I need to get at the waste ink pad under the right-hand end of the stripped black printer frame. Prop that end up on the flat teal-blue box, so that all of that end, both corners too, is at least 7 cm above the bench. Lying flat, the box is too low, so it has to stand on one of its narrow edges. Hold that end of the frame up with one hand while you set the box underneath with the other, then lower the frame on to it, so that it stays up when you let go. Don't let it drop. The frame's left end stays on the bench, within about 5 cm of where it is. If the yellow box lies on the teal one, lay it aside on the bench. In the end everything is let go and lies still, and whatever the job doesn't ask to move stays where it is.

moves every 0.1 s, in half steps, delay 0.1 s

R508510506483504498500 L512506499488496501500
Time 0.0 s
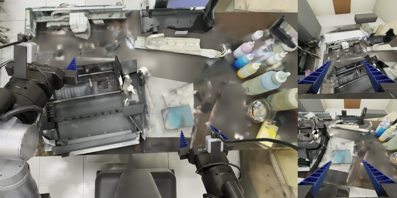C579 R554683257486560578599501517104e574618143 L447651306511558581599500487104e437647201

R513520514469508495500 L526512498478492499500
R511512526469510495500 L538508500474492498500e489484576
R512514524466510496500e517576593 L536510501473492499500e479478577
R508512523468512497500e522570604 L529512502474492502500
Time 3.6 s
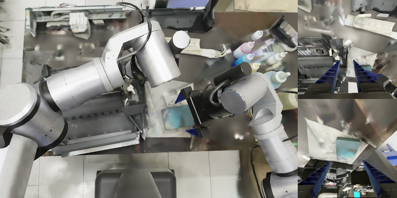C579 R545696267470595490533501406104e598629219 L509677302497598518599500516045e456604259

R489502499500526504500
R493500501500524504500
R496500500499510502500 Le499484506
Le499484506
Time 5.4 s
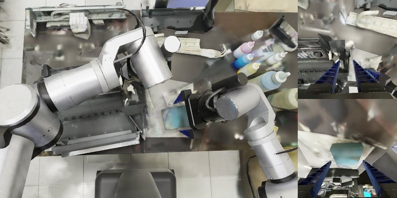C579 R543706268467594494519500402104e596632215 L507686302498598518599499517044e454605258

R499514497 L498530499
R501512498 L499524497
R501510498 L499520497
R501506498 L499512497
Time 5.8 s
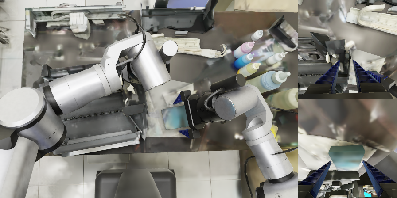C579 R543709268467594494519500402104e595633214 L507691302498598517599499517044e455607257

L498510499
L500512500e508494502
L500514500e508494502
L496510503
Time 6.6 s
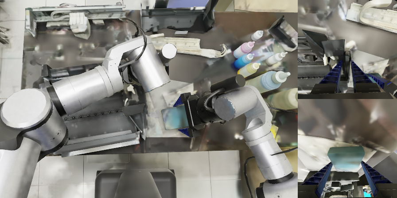C579 R543710267467594494519500402085e595633214 L507695302497598517598500517020e457607257

R499498502500500500482 L498500499500500500490
R499498502500500500482 L498500499500500500491
R500500500500500500482 L497500501500500500491
L497500501500500500491
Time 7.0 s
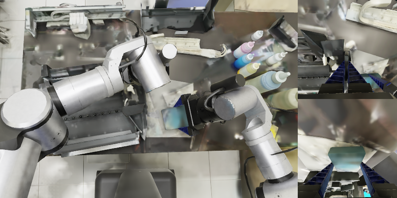C579 R543710267467594494519500402081e595632214 L507695302497598517598500517010e456607257

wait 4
R502474501511490497490 L498488499499500497491
R506446501521480495490 L496478500501500494491
R506446510527474492490 L494466499501500489491
R504460518528474490490 L495458497502502488491
R500464518527474492490 L493452496503500486491
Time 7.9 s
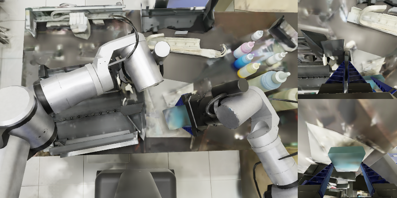C579 R544701269471596503533513406081e599630212 L505690302502598518598495518010e449606258

R501464516529474493490 L491450495504500484491
R500468518529474493490 L491450495502502483491
R497470519528472490490 L489452494502502483491
R495478518528474490490 L489452494503500486491
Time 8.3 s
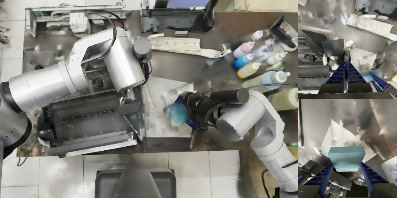C579 R544694273475595518551528419081e603628210 L502681301513597520597484517010e437604258

R494486515527474492490 L488454496503500486491
R496492507527474492490 L489456494501502485491
R496494507527474492490 L488458496503502486491
R495496504527472492490 L490462497502500488491
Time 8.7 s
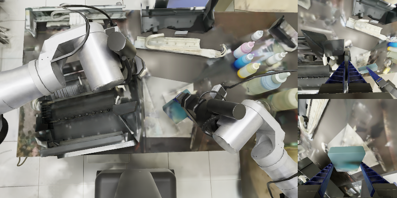C579 R543692276477592533567539437081e605626208 L498672301522595521595474517009e426602256

R497496505527474492490 L490466497502500488491
R498498504525474491490 L490468497502502488491e468504483
R497498505525474491490 L493470496503502490491e472506485
R496496507527474492490e506498467 L495476497502500492491
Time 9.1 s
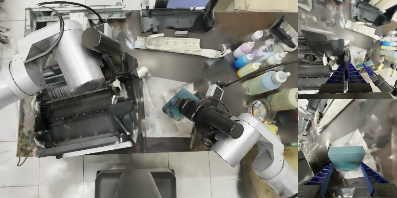C579 R543691278475585546580545460081e608624203 L495666300529593522593467516009e419601254

R495498504527474492490e506496467 L495478497502500492491
R494498506527476492490 L496480498502500492491
R494498506527474492490 L498484499501500494491
R495500504525474491490 L501490498
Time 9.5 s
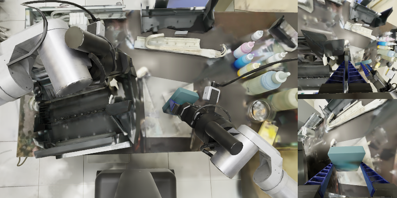C579 R541690280470576557588545486081e609623197 L493662300533591524591463516009e415601252

R499502506526474489490 L503492499
R497502505527474492490 L504494497
R498502504525476491490 L504494500
R500504504525476491490 L504496500
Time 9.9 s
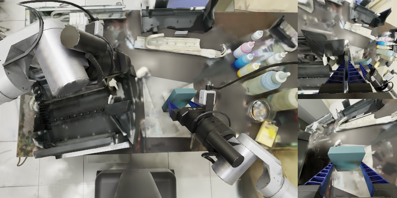C579 R540689282462565566591538515081e611621193 L493661299534591524591462516009e414601251

R497502505527474492490 L504496500
R500506504526474489490 L504496500
R496504503525474491490 L504496500
R496504503525476491490 L504496500
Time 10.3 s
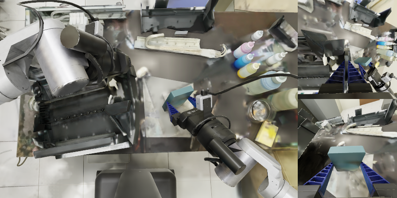C579 R539689283454555570589528537081e612620191 L493661299534591524591462516009e414601251

R499504502526476489490 L504496502
R495504502525474491490 L504496502
R494504503527474492490 L504496502
R495504504528474490490
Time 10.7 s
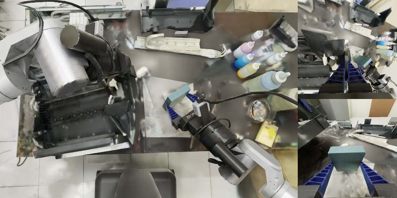C579 R537689284444544570581513557081e612620191 L493661299534591523591462516009e414601251

R495502504527476492490
R488504505515470497490
R482506504504464500490
R480506503503462499490
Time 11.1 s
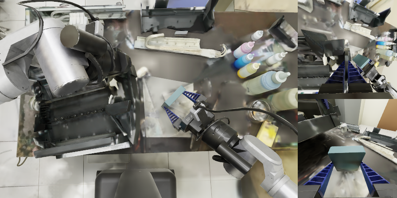C579 R534690284431537562567501574081e612620196 L493661299534591523591462516009e414601251

R477510497503462499490
R474510493503460499490
R474512493500460500490
R477512492500464500490
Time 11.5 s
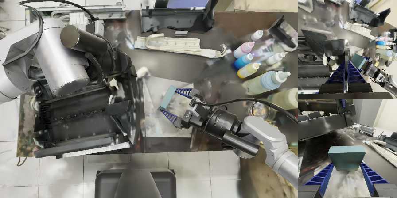C579 R529692282416535540543501590081e612617212 L493661299534591523591462516009e414601251

R480510494503472499490
R484508496502478501490
R492504498500486500490
R494502499501488498490
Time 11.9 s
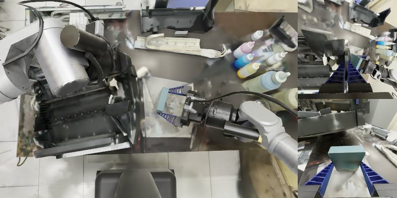C579 R525693281409534524526500597081e608617222 L493661299534591523591462516009e414601251

R491502495500488500490
R488502498502486501490
R490504497502486501490
R491504500500488500490
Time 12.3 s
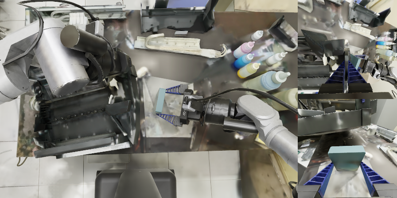C579 R523694280407534515516500599081e605618226 L493661299534591523591462516009e414601251

R492504498500488500490
R496500500500494500490
hold
hold
